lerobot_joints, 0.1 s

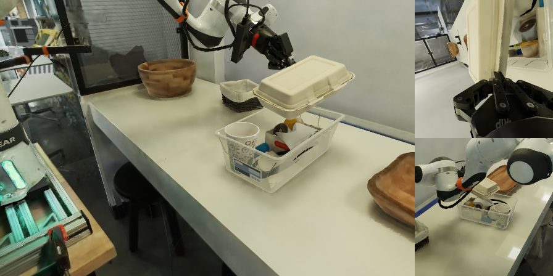R joints 4 48 -15 -75 -56 111 40, 715 -291 233, -7 -87 -48, 29 44 -85, 6. Camera 19 -694 407, 58 67 -46, 74 -67 -5
{"j1.pos": 3.6, "j2.pos": 48.3, "j3.pos": -14.7, "j4.pos": -74.8, "j5.pos": -56.3, "j6.pos": 111.4, "j7.pos": 40.1, "grip.pos": 7}

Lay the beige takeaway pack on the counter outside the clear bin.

{"j1.pos": 4.8, "j2.pos": 45.7, "j3.pos": -14.0, "j4.pos": -77.0, "j5.pos": -55.2, "j6.pos": 108.5, "j7.pos": 38.7, "grip.pos": 0}
